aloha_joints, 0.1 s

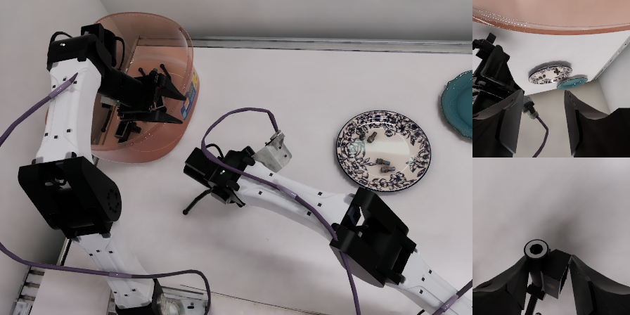R joints 61 144 128 -61 30 111, 310 154 59, 52 -7 -85, -69 -62 -37, 43. L joints 7 119 118 -83 24 -72, 417 278 212, 14 -37 -92, 97 -12 20, 45. Camera 2 3 876, 40 18 -90, 7 -98 -16
[0.131, 2.081, 2.053, -1.454, 0.422, -1.255, 0.52, 1.069, 2.515, 2.228, -1.063, 0.519, 1.935, 0.49]

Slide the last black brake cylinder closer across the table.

[0.131, 2.081, 2.053, -1.454, 0.422, -1.255, 0.52, 1.059, 2.553, 2.253, -1.059, 0.563, 1.936, 0.00]
